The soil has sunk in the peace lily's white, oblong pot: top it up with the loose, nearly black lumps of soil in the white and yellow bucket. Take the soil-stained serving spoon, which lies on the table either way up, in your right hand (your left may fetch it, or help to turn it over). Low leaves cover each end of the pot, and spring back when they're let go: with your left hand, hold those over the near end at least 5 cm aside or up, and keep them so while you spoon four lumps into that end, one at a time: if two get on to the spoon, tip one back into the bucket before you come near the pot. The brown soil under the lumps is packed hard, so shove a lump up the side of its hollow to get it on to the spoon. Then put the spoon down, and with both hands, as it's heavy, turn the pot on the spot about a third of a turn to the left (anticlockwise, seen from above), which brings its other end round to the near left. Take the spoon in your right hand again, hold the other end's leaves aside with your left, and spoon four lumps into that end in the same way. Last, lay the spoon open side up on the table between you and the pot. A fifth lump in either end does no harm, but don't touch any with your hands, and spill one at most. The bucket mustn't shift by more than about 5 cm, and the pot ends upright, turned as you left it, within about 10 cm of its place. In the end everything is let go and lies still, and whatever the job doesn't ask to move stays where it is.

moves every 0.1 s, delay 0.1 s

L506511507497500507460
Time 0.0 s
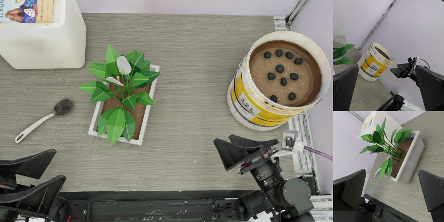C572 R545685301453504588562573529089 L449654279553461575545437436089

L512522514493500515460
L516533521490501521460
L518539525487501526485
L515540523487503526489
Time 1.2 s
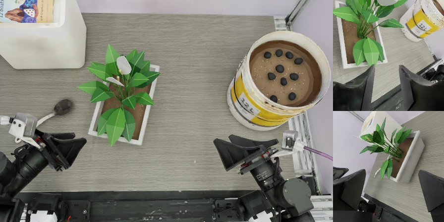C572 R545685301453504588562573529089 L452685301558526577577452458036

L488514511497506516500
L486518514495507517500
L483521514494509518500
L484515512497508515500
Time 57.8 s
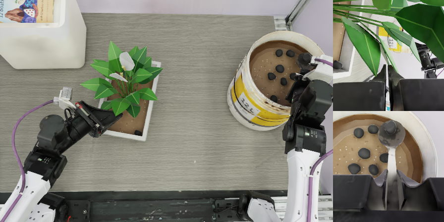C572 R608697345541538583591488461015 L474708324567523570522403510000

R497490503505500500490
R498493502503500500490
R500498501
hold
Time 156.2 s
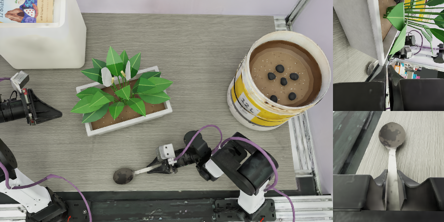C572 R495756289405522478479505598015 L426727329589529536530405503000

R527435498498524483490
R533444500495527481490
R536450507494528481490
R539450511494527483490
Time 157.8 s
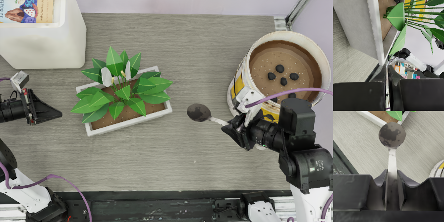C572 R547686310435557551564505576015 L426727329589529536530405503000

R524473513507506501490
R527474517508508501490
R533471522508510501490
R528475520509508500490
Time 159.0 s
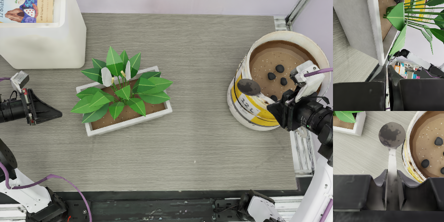C572 R576678321458558570588506548015 L426727329589529536530405503000

R538484529512511496490
R539484531513512495490
R544484532512514495490
R543486531511514495490
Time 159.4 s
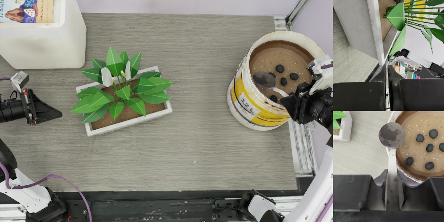C572 R586678326466557575592505538015 L426727329589529536530405503000

R539490528509512495490
R534491524509511495490
R530491521508510495490
R528492519508509496490
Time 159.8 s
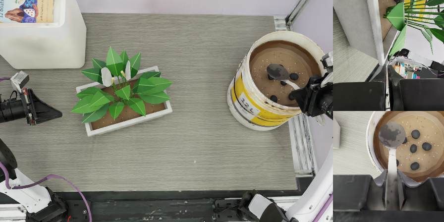C572 R594679331473556578595505530015 L426727329589529536530405503000

R525494518507508496490
R524495517507507496490
R522494516507507496490
R522493515507507496490
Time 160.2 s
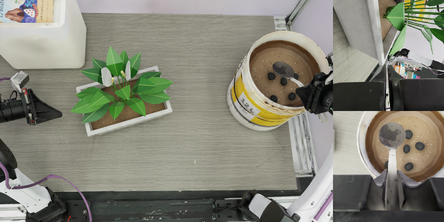C572 R597681333476556579597505525015 L426727329589529536530405503000

R522493515507507496490
R521493514506506496490
R519492513506505496490
R516491512507505496490
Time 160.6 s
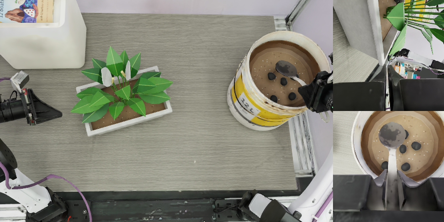C572 R599682334478557580597506522015 L426727329589529536530405503000

R515489511507504495490
R513487510508504495490
R513487510508504495490
R512488509507503495490
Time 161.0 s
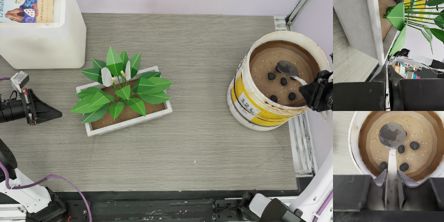C572 R601682335480557580598506521015 L426727329589529536530405503000

R509489507506502496490
R506491505505501496490
R503493504504500497490
R501495502503500498490
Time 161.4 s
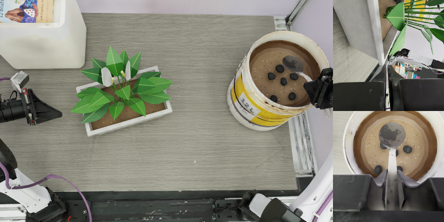C572 R603680337483554583598502519015 L426727329589529536530405503000

R499497500
R498499499
R498500498
R499501499
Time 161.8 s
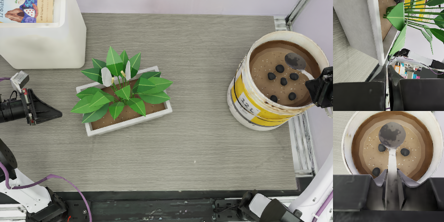C572 R604679337484552584598500519015 L426727329589529536530405503000

R499502499
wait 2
R507504498498493495490 L503511500500503499500
R515508496498487490490 L505521500501505498500
R521510497496481484490 L510529501501509498500
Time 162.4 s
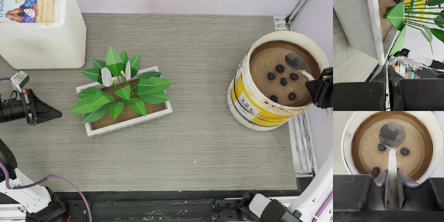C572 R605679337485553584598498519015 L427727329589529536530405503000

R521512501495477482490 L514535502500512497500
R515513503495475482490 L521525504499514500500
R511514503495475483490 L526513506500515503500
R507515502495476483490 L527498507501514505500
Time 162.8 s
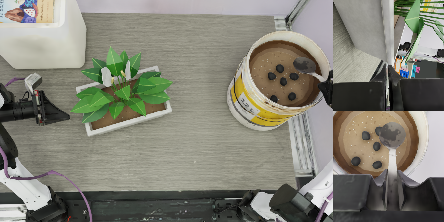C572 R614683338482560578592483535015 L432735329593527525528404501000

R507514503495477484490 L527492508501513504500
R506514505495479486490 L522487507500509503500
R506515507495481487490 L519481507499506502500
R503513504495486491490 L514474505498502502500
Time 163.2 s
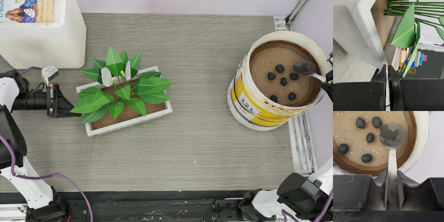C572 R617686340477565573580471552015 L441733332594530513531405494000

R499509501496491495490 L511468504
R496505499497494498490 L509463504498498502500
R494502499498495499490 L509463504498498502500
R494501499498496500490 L512465504497498502500
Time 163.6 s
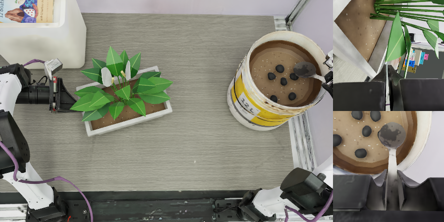C572 R619688341476568570575467558015 L444725333594532512533406493000

R494501499498496501490 L514466505497499501500
R495502500498497501490 L516470505497500501500
R496504500498498501490 L516475507
R497504500 L514480506498500501500
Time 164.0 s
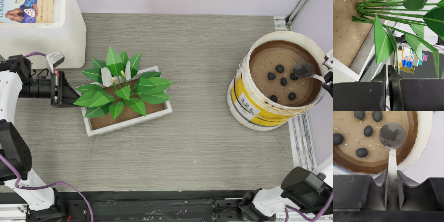C572 R618688341475569568573467560015 L448716334593534512535406495000

R498502500 L509487506
L507489507501500502500
L506490507
L507490507503501502500
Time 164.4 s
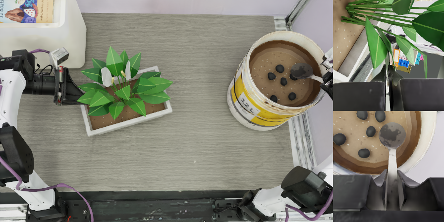C572 R618688341474569567572468561015 L452712335593535510535406498000

L508489507504501501500
L508489507504501501500
L508489506503501501500
L507490506504501501500
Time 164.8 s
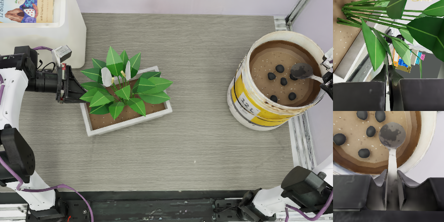C572 R618688341474569567572468561015 L454710335593536509536407498000

L505492506504501501500
L503493505504501500500
L501494505504500500500
L501494504504500500500
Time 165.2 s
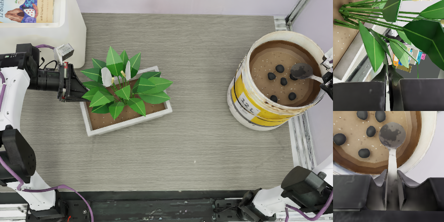C572 R618688341474569567572468561015 L455710336593536509537407498000

L501495504503500500500
L501495504504500500500
L501495504504500500500
L501496503503500500500
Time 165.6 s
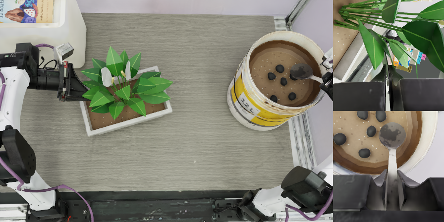C572 R618689341474569567573468561015 L455709336593537509537407497000

L501497502
L501498501
hold
hold
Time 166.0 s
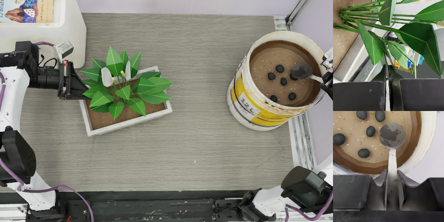C572 R618688341474569567572468561015 L455708337593537510537407495000

hold
hold
R499499500497501495490
R498499501494502489490
R495498502493502486490
